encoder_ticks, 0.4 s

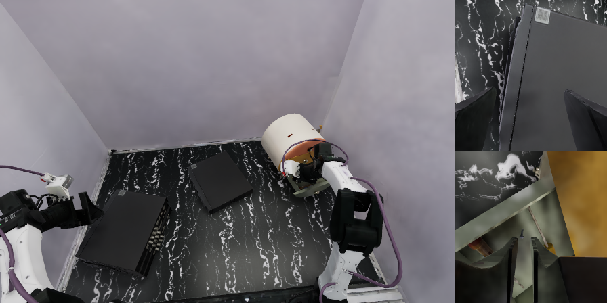R joints -13 113 85 -40 -26 -93, 458 -367 78, 43 34 -84, 90 -14 40, 15. L joints 39 81 76 -54 39 27, 300 428 210, 71 -24 -66, -10 -97 24, 83. Camera -48 -33 873, 65 -2 -76, -7 -100 -3
1898,3332,3011,1592,1755,988,15,2488,2970,2914,1437,2491,2359,83

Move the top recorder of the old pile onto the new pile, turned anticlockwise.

1896,3322,3016,1582,1756,987,15,2579,3002,2922,1351,2565,2491,84
